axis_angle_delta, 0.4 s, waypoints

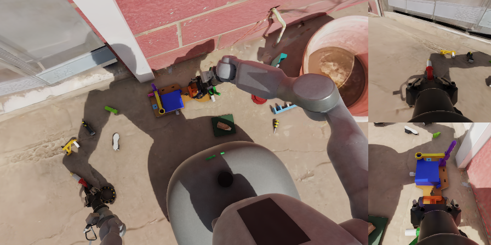R 507 2 29, 1 50 -86, 100 -2 1, 60. L 228 644 10, 69 43 -58, 61 -78 14, 18. Camera 312 99 1142, 5 -2 -100, -32 -95 0

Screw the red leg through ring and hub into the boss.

right position: 0.0 0.0 0.0; rotation: 0.09 -0.23 -0.97 0.1; gripper: 1.9
left position: 0.1 0.0 1.1; gripper: 0.0
